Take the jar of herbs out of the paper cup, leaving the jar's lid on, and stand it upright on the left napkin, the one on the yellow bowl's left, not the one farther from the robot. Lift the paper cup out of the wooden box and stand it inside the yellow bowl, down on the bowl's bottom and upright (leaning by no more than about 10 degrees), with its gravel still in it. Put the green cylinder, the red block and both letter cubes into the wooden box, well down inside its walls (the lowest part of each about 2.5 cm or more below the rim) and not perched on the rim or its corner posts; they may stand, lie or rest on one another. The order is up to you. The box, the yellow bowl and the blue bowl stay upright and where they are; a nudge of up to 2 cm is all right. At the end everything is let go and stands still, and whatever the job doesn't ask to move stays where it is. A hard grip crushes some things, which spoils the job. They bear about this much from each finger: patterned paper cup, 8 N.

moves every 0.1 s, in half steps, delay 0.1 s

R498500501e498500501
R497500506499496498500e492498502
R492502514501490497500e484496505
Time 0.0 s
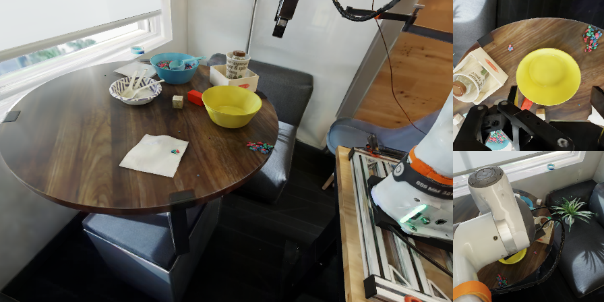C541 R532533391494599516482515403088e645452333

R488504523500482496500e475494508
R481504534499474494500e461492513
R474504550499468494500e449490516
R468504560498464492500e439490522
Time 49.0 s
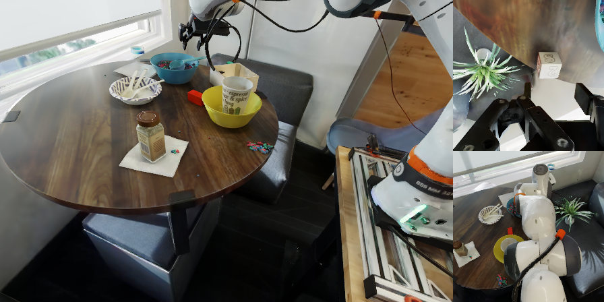C541 R471579495473590535411491455058e570503388

R489526509498504504500
R488522507
R490520506
R490518506
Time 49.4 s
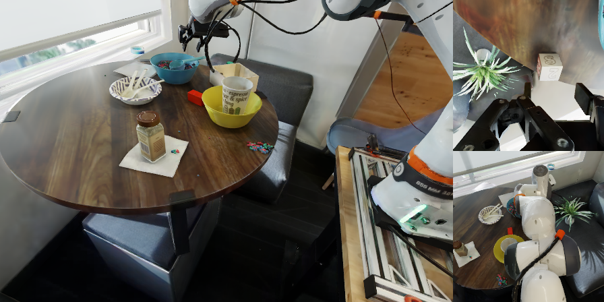C541 R471580495473589536411491455058e569504388

R490518506
R491518505
R494512506
R498506504
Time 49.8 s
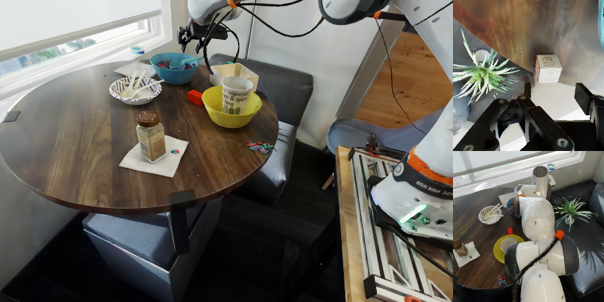C541 R470582496472589535411490456058e569506388

hold
R503496501
R503496498
R504498495
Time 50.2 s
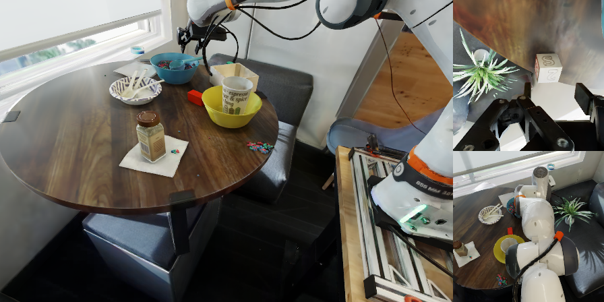C541 R469583497472589536411489456058e569507389

R504500495
R503500494
R502500496
R502498496
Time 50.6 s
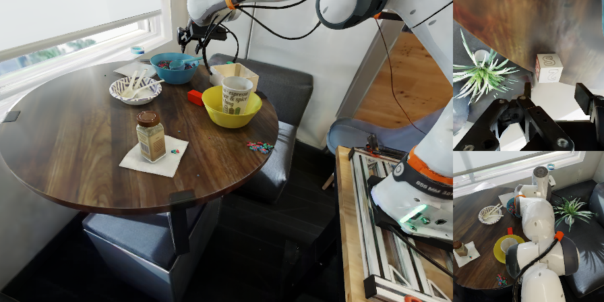C541 R469583497472589535411490456058e569508389

R502498496
hold
R500514496
R500530496500502500500
R499540494
R499546494500504500500
R495540496
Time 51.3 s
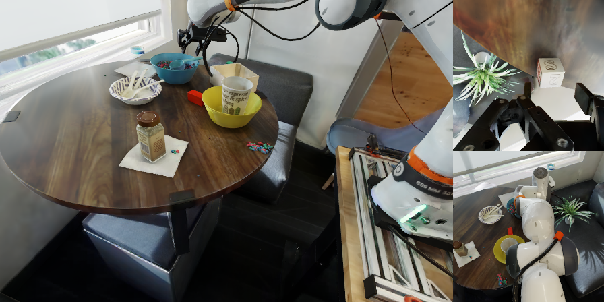C541 R470585496473590535410490457058e568508389

R494530497501506502500
R493518500504506502500
R492510502505506504500
R493508504506504503500
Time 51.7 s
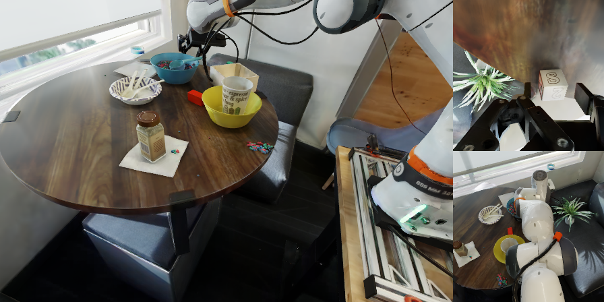C541 R470589495474591534409490459058e568510389

R494508506505502501500
R494508506505502501460
R496508505505502501460
R496506505505500501460
